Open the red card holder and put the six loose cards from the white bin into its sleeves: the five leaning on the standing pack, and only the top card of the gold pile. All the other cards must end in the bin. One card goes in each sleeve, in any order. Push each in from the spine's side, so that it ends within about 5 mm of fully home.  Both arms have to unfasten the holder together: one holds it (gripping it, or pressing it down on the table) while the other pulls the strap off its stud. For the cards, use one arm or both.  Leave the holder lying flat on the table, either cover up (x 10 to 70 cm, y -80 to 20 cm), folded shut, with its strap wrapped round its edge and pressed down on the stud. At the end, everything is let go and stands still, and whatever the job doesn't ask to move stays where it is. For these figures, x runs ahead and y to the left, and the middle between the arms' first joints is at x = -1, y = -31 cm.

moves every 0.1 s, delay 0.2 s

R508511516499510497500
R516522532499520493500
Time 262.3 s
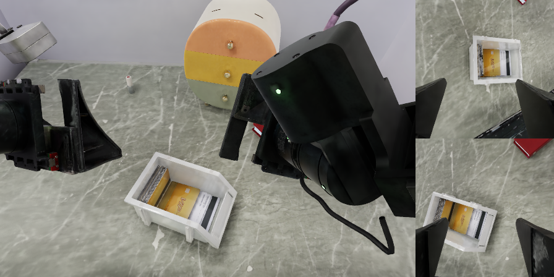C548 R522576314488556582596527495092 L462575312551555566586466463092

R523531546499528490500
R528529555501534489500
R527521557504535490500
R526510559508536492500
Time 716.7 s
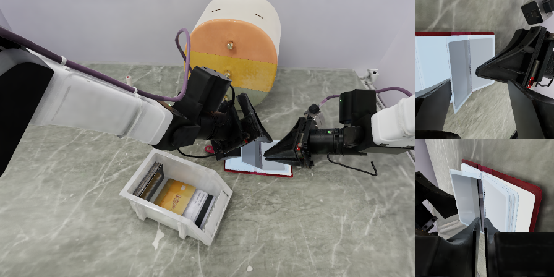C548 R542623344424552539551585488002 L531614347569556546566425492071

R525454489507498493513 L511488503500496499500
R527453485506498495515 L519482504500497498509
R525451482507497497514 L526476504501499498509
R522450483508497499510 L530474505501500497507
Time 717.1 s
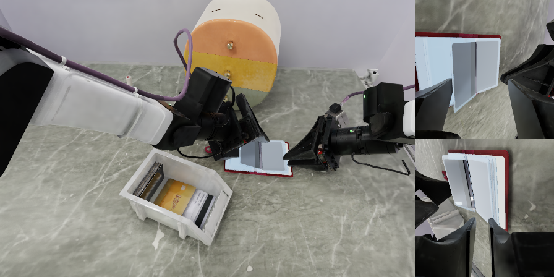C548 R551618338431561539560578484022 L530615348566558548568427495073

R522450481509496501507 L532482503500500498508
R522452480510496503507 L533494500498500500507
R522455480509497504505 L532505499497500501505
R512460490510497505500 L536517496496500503506
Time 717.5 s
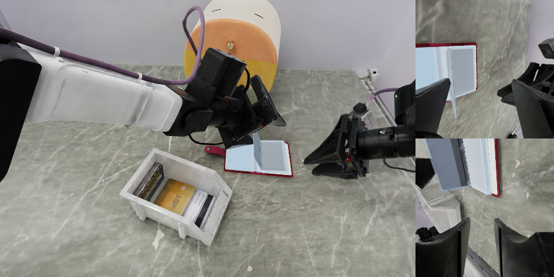C548 R560612329434565537564575483038 L538603350568553551564424492086

R502463500511496505500 L538524495496500504505
R496466509512496506500 L532525495496499504500
R494467514513497506500 L524523495497499504500
R495467518514498506500 L515522495497499504500
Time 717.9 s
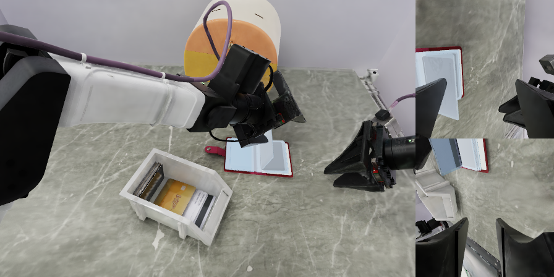C548 R565610322434567535565574482039 L548605350568554550566425492091

R495467519514499506500 L512519498498499503500
R495469517513499506500 L511501500500499500500
R494476512509499506500 L510486498502500497500
R480484502505501505500 L499480496501500497500
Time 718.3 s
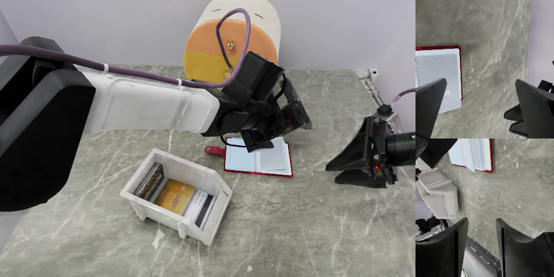C548 R565605325434564539565575487039 L549608350565557550568427493091

R467490494502504504500 L489476494499500497500
R456492488500506502500 L478473492498501497500
R465496489498507501500 L483473492499501496500
R470500494497510500500 L477475498500501496500
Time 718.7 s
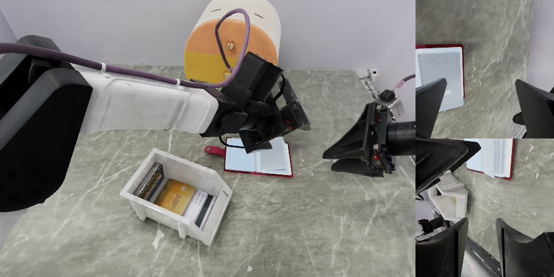C548 R557599324431559542563577494039 L547607348565558550569428494091

R472505496495513498500 L472482501500501497500
R464508491494513497500 L465488500499502497500
R473507494496512497500 L475487501501502497500
R476505498497514497500 L477483503502503496500
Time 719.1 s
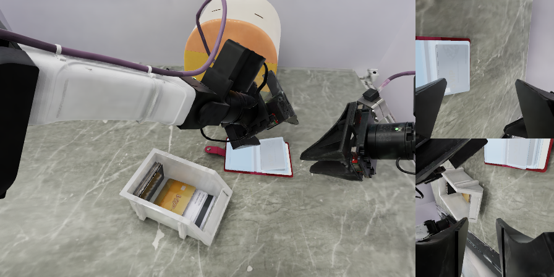C548 R544596320432559544562578492039 L536604348564559549569428497091

R476507500496516497500 L477481502504503495500
R468508497496516496500 L471484500503504495500
R476507499497514496500 L477485502503503496500
R478506502497517496500 L478485505504503495500
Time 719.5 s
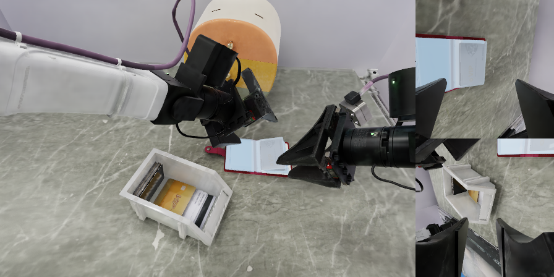C548 R533594316435560546563577489039 L526603348563560549569428499091

R478507504497519496500 L478487505504504495500
R470507500498519495500 L471493502503505496500
R478507501499516496500 L478491504503504497500
R480506507500518496505 L481484512506505496500
